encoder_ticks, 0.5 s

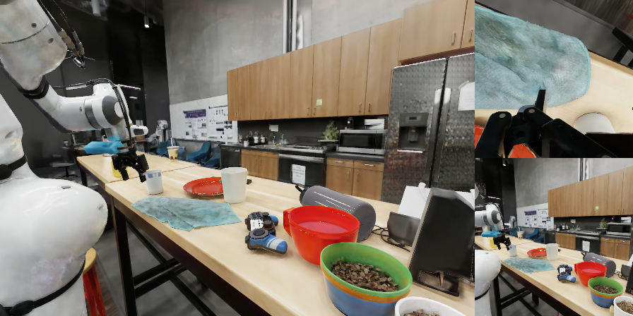R joints 12 -21 29 -142 6 134 29, 368 300 90, 18 2 -98, -12 99 0, 88. Camera -88 -419 282, 85 50 -16, 50 -86 -4
2179,1808,2379,432,2117,3571,2379,88

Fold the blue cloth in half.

2173,1849,2395,426,2096,3615,2400,49
